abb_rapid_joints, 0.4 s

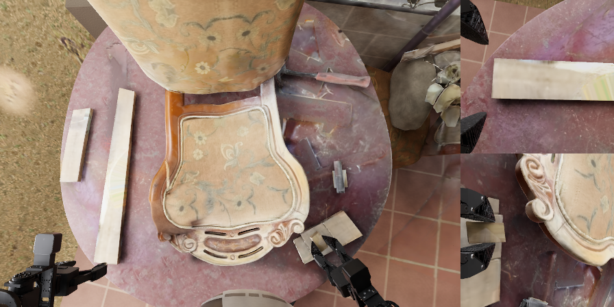R joints 72 -14 -14 -159 6 39 30, 170 -226 70, 53 30 -79, 51 -86 1, 29. L joints -5 135 -72 -138 103 8 5, 102 482 101, 8 0 -100, -3 -100 -1, 92. Camera 302 5 890, 18 6 -98, 1 -100 -6
T_ROB_R: MoveAbsJ [71.6,-14.2,-14.2,-158.6,5.7,39.4,30.2], vmax, fine, tool0;
T_ROB_R: g_MoveTo 29.5;
T_ROB_L: MoveAbsJ [-4.9,135.2,-72.3,-138.3,103.4,7.9,4.9], vmax, fine, tool0;
T_ROB_L: g_MoveTo 92.4;

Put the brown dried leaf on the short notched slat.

T_ROB_R: MoveAbsJ [74.2,-14.9,-12.3,-156.5,3.0,36.5,24.6], vmax, fine, tool0;
T_ROB_R: g_MoveTo 0.0;
